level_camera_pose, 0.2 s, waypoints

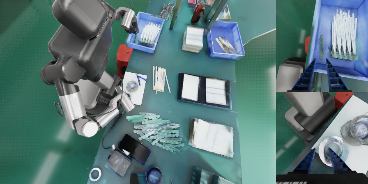R -132 1015 355, -20 90 38, 89 0 46, 45. L -45 903 948, 9 88 47, 99 -1 -17, 32. Camera 1038, 0 93 38, 100 0 0
R467754339480590538589500546045 L489726487509588547599499483032

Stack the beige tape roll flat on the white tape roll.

R467751339480590538589501546046 L489726487509588546599499483033
